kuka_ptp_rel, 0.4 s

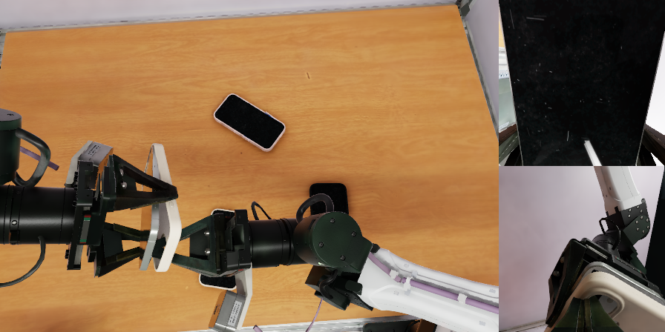R joints 59 82 41 60 -32 -81, 140 89 348, -3 96 28, -1 -28 96, 0. L joints -18 67 82 -70 58 -69, 172 94 363, 1 -89 -45, 49 -39 78, 76. Camera 58 -6 816, 35 -2 -94, -7 -100 -1

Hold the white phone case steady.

R: PTP_REL {A1 0.50, A2 2.04, A3 2.15, A4 -0.16, A5 -0.16, A6 -0.05}
L: PTP_REL {A1 0.11, A2 0.10, A3 0.14, A4 -0.19, A5 0.00, A6 0.13}
L: GRIP(59.6)
